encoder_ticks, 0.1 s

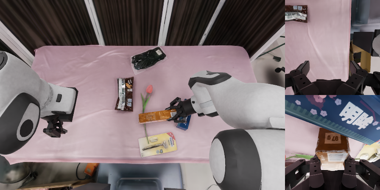R joints 10 25 -13 -131 61 121 -20, 451 -145 47, -14 69 -71, -98 -21 -1, 40. L joints 0 -40 1 -153 1 113 44, 333 256 312, 0 0 -100, -100 -3 0, 85. Camera 197 -8 866, 40 1 -92, 6 -100 2
2161,2335,1895,556,2745,3420,1821,40,2051,1591,2058,304,2054,3334,2548,85

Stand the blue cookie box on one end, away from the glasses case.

2168,2201,1878,519,2658,3380,1932,0,2051,1591,2058,304,2054,3334,2548,85
